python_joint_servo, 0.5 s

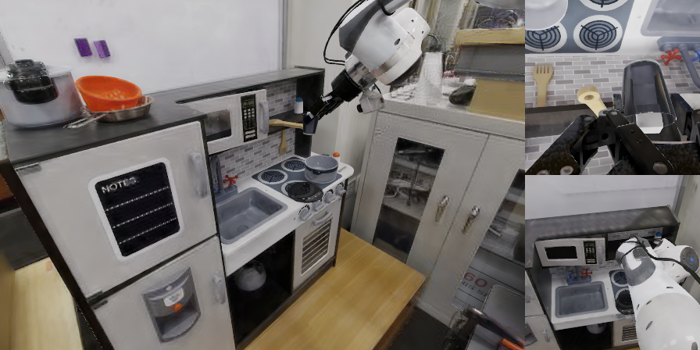R joints -31 18 14 -108 46 153 -64, 720 -185 335, 63 22 -74, -17 97 14, 49. Camera 228 446 586, 66 -57 -49, -67 -74 -3
arm.servo_j([-0.536, 0.321, 0.243, -1.886, 0.806, 2.665, -1.117])
arm.gripper.move(0.049)

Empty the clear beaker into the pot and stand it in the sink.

arm.servo_j([-0.601, 0.511, 0.233, -1.823, 1.035, 2.689, -0.959])
arm.gripper.move(0.008)
